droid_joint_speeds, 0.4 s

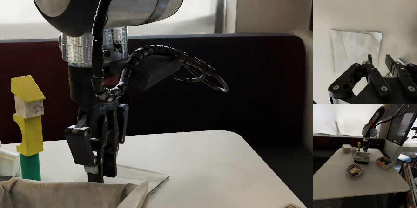R joints -12 36 -2 -104 2 138 -22, 619 -152 44, -4 2 -100, -10 99 2, 36. Camera 250 370 360, 45 -84 -31, -88 -47 0

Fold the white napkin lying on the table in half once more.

[-0.13, -0.23, -0.03, 0.23, -0.01, -0.44, -0.13, 0.03]
